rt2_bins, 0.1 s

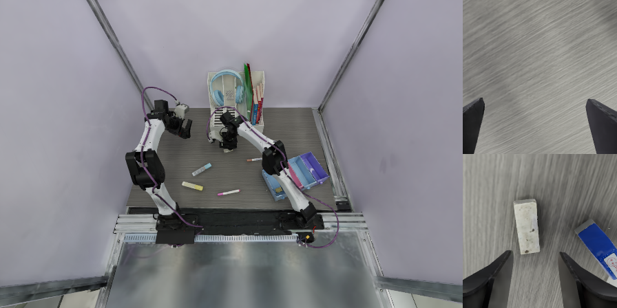R 425 49 53, 5 40 -92, 98 17 13, 41. L 448 301 164, 51 -31 -80, -50 -87 2, 88. Camera -167 10 966, 50 2 -86, 0 -100 -3

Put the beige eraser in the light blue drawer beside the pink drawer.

0 128 128 128 128 129 128 136 128 128 128 128 128 128 0
